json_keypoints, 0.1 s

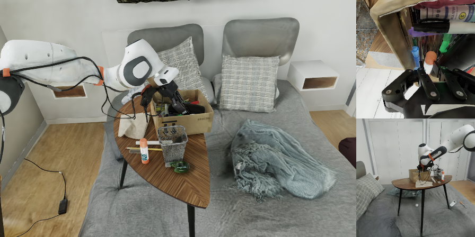R 885 -7 87, 46 -33 -83, 44 89 -12, 28. Camera 462 -728 652, 38 72 -58, 88 -47 0
{"arm": {"points": [829.9, 32.8, 185.8, 874.3, -28.2, 89.5, 895.3, 14.8, 84.0]}}

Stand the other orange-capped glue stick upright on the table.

{"arm": {"points": [829.3, 32.6, 183.0, 874.4, -28.1, 86.8, 895.0, 14.8, 81.3]}}
